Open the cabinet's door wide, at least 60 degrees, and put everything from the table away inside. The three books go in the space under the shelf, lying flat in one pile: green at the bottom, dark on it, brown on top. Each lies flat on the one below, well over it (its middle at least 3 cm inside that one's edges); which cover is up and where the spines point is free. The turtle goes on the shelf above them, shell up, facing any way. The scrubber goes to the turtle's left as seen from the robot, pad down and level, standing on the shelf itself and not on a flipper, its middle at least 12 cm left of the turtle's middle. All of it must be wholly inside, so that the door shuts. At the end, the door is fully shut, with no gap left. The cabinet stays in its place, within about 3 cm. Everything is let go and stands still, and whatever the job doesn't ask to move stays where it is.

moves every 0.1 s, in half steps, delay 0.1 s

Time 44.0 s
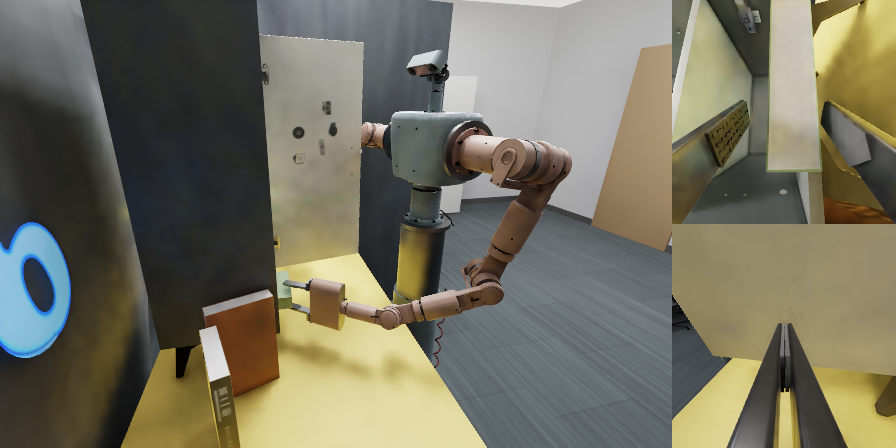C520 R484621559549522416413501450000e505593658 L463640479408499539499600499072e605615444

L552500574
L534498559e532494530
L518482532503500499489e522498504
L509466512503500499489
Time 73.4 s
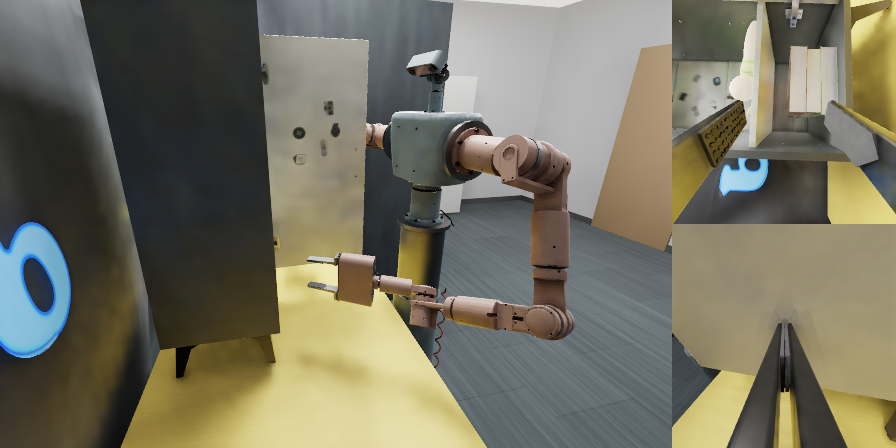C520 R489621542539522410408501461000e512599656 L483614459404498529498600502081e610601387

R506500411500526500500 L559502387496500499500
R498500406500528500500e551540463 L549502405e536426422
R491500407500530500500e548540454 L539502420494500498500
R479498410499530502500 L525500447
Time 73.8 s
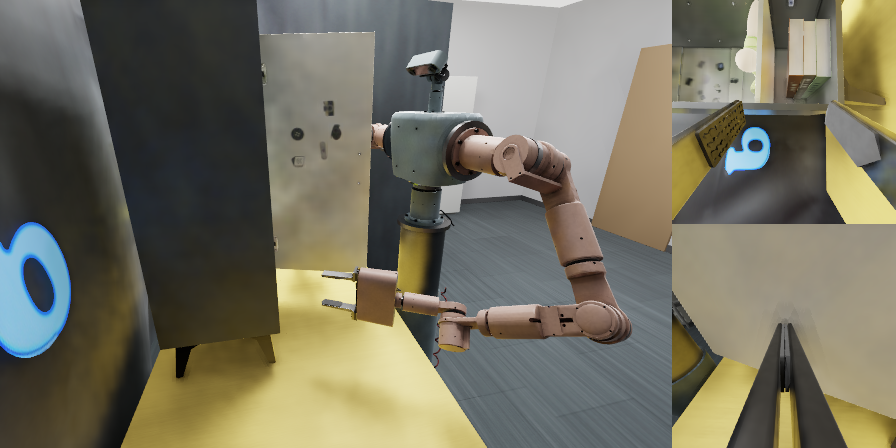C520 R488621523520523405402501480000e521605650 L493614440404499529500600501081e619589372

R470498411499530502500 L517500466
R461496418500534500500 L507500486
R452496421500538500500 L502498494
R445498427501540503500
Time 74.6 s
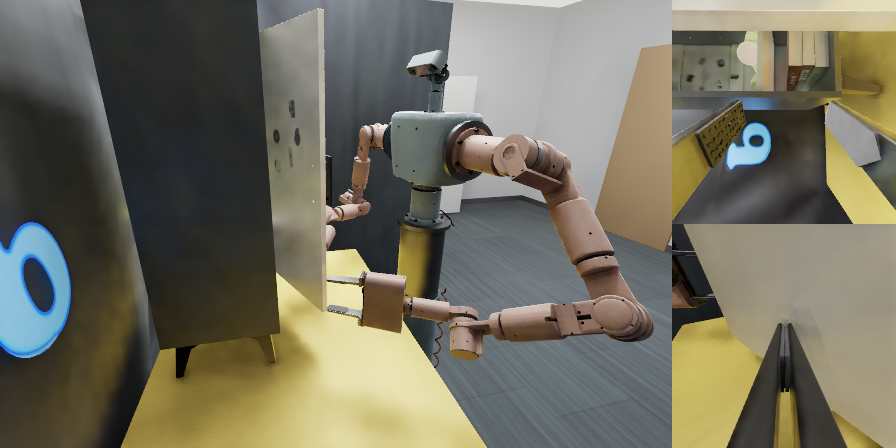C520 R466622494467524409406501534000e536615624 L495614436404500528500600500081e621584368

R447496470500530500500
R457496478500524500500
R466498483500520500500
R476498489500514500500
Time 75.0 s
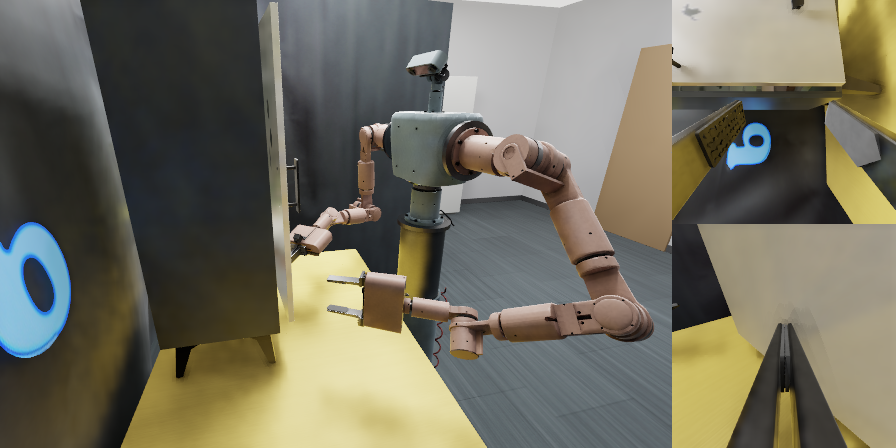C520 R457621489451524416414500550000e545616609 L495614436404500528500600500081e621584368

R481498493500510500500
R489500496500506500500
R492500497498504499500
Le509504505
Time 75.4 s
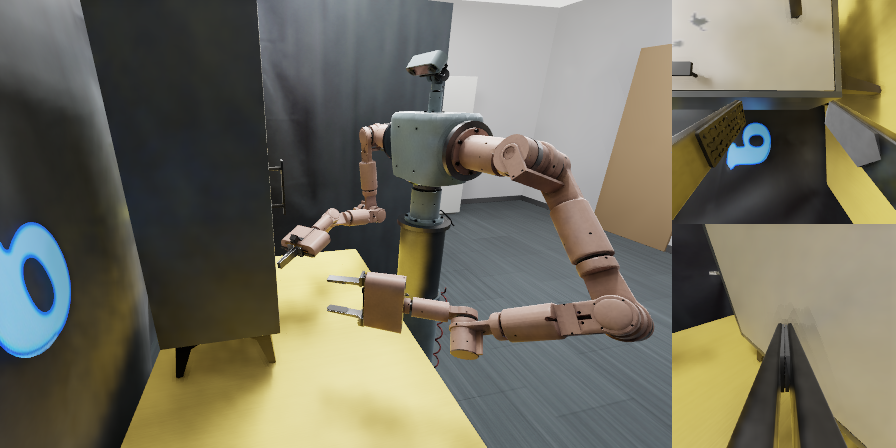C520 R454621488447524419416500555000e548616604 L495614436404500528500600500081e621584368

Le509504505
hold
hold
hold
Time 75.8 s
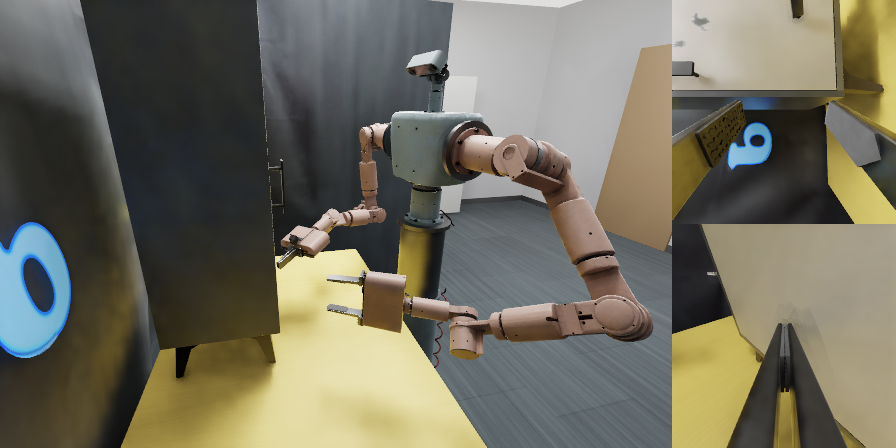C520 R454621489447524419416500555000e549616603 L495613436404500529499600500081e622585368

R498500499
R496500499
R496500499
R496500501
R494500500
R494500498
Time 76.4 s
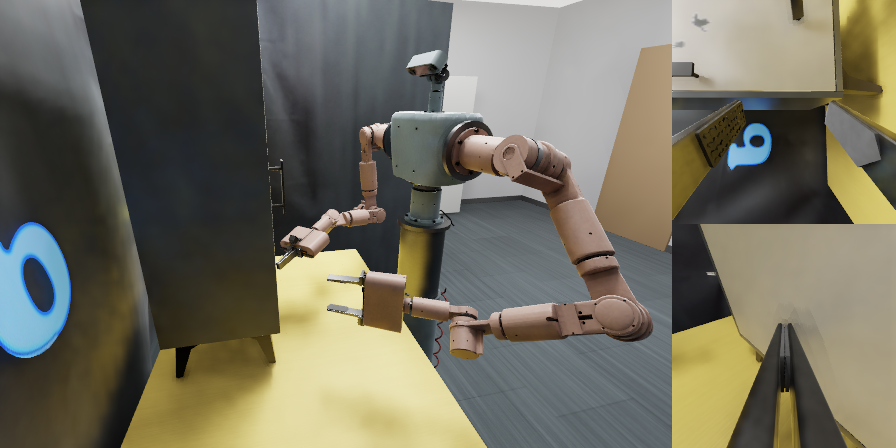C520 R453621488447524419416501555000e548616603 L495613436404500529500600500081e622585369

hold
R496500501
R494500500
R494498500
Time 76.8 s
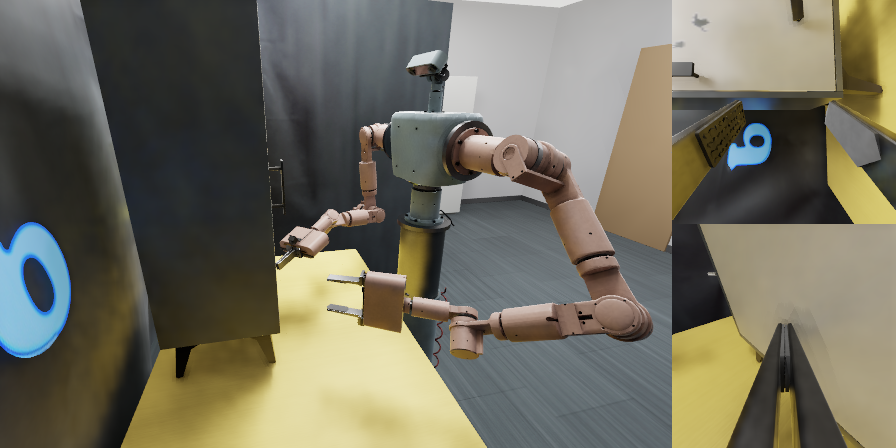C520 R453622488447524419416501554000e548616603 L495613436404500529500600500081e622585369

R500500500
R500500500500500500500
R506500500
R504502501
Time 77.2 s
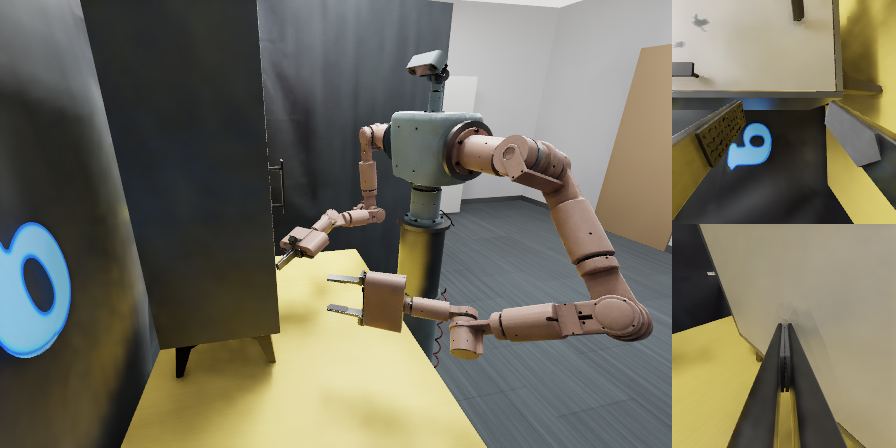C520 R454622488447524419416501555000e548616604 L495613436404500529500600500081e622585369

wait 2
R508500501499498502514
R518500502497496501507
R535500508497494503509
R548500513496490505508
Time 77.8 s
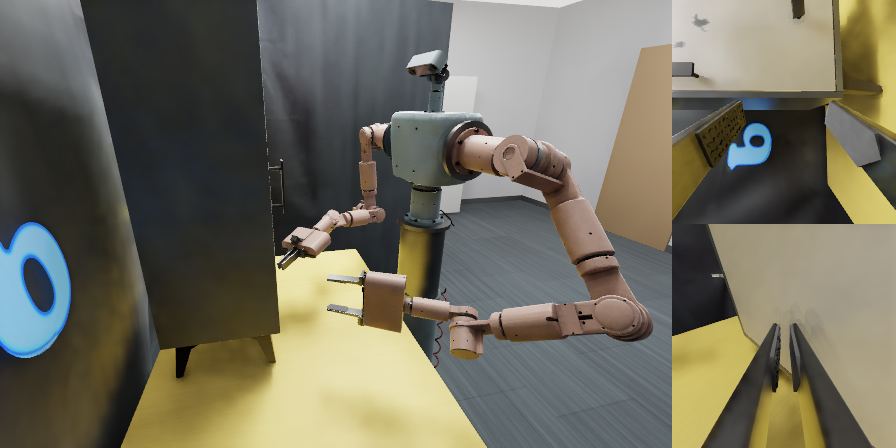C520 R457621488449522417415501552011e547616609 L495613436404500529500600500081e622585369

R553504523494484504529
R548504532495482502525
R542504538497480501531
R538502535499480502523e419476607
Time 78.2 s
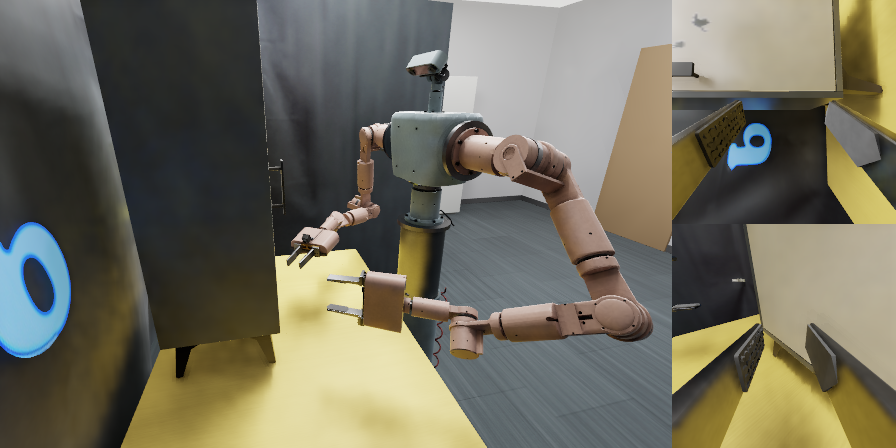C520 R468621494460518410409502541055e541615626 L495613436404500529500600500081e622585369

R527504531499484502522e424472588
R522504527499486504515
R515502518498490499509
R509502510499494497505
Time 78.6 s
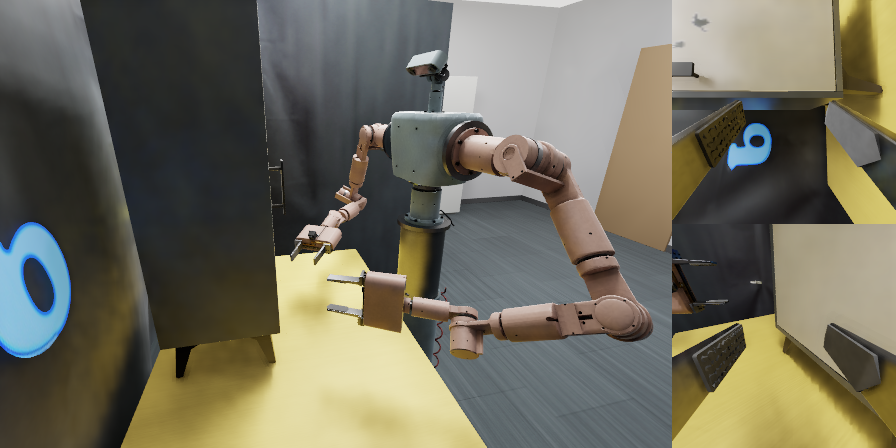C520 R474621499469516406405501532079e530611639 L495613436404500529500600500081e622585369

R502502505
hold
hold
hold
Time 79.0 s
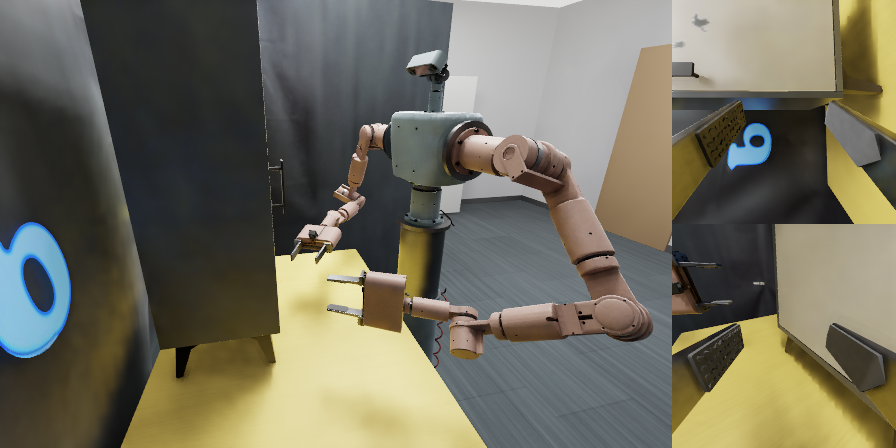C520 R474621499469515406405501531081e529610641 L495613436404500529500600500081e622585369

hold
hold
hold
hold
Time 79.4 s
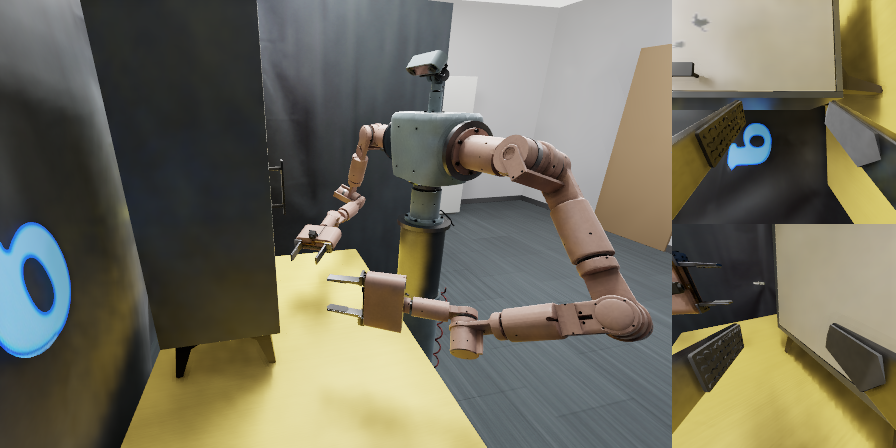C520 R474621499469515406405501531081e529610641 L495613436404500529500600500081e622585369

hold
hold
hold
hold
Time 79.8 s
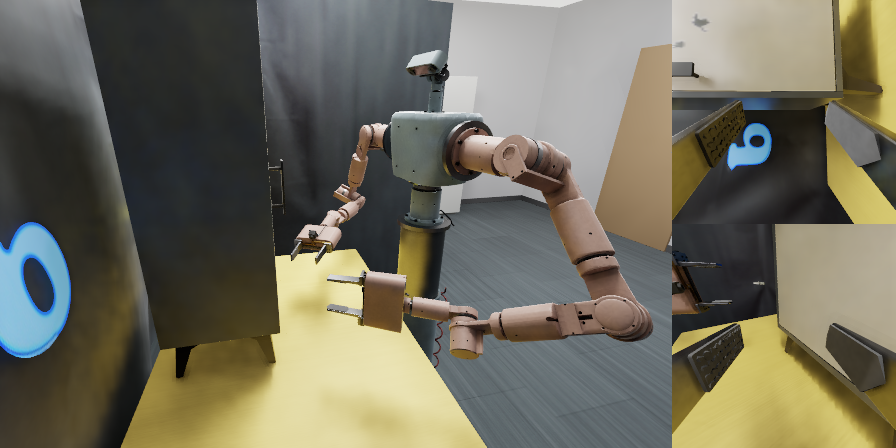C520 R474621499469515406405501531081e529610641 L495613436404500529500600500081e622585369

hold
hold
hold
hold
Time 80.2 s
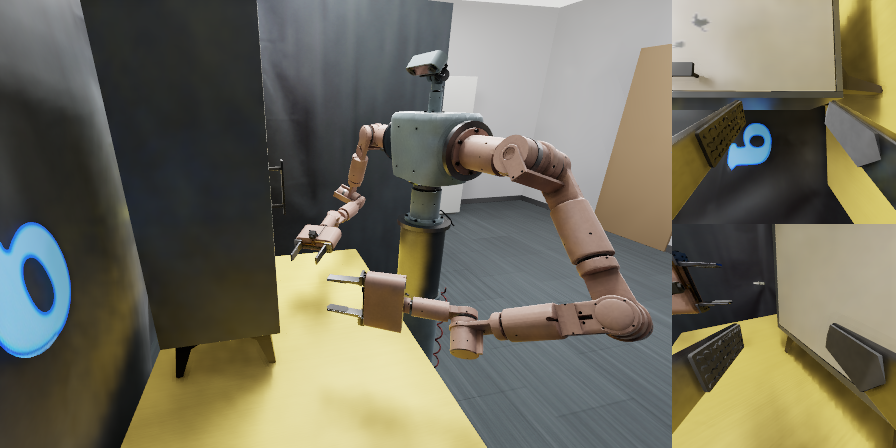C520 R474621499469515406405501531081e529610641 L495613436404500529500600500081e622585369

done
